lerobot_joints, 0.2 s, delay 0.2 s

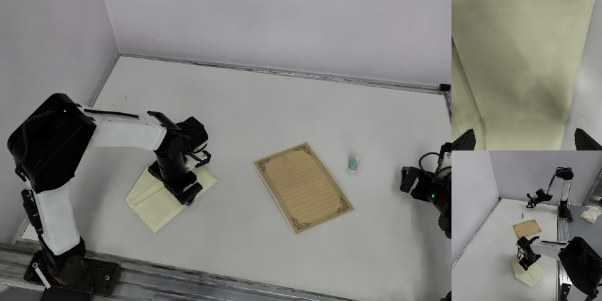R joints -4 98 22 45 -7 7, 381 -406 50, 85 5 -52, 3 99 15, 92. L joints -37 104 60 -45 0 -2, 249 217 26, 2 0 -100, -59 -81 -1, 91. Camera -215 9 863, 59 10 -80, 16 -99 0
{"right_j1.pos": -4.0, "right_j2.pos": 98.4, "right_j3.pos": 22.0, "right_j4.pos": 44.8, "right_j5.pos": -6.5, "right_j6.pos": 6.6, "right_grip.pos": 100, "left_j1.pos": -36.8, "left_j2.pos": 104.0, "left_j3.pos": 60.3, "left_j4.pos": -44.7, "left_j5.pos": -0.3, "left_j6.pos": -1.6, "left_grip.pos": 99}

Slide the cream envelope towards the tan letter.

{"right_j1.pos": -4.0, "right_j2.pos": 98.4, "right_j3.pos": 22.0, "right_j4.pos": 44.8, "right_j5.pos": -6.5, "right_j6.pos": 6.6, "right_grip.pos": 100, "left_j1.pos": -36.7, "left_j2.pos": 105.5, "left_j3.pos": 57.9, "left_j4.pos": -42.0, "left_j5.pos": 0.1, "left_j6.pos": -1.5, "left_grip.pos": 100}
